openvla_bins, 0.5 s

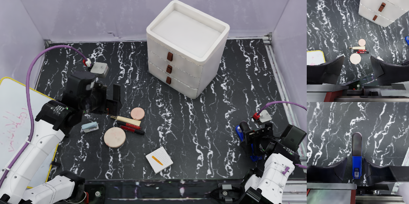R 369 150 960, -22 -27 94, 95 -29 14, 60. L -156 -1 859, 31 -28 91, 95 17 -27, 91. Camera 950, -3 -51 -86

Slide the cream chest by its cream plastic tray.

128 124 118 131 132 132 169 128 128 128 128 128 128 255
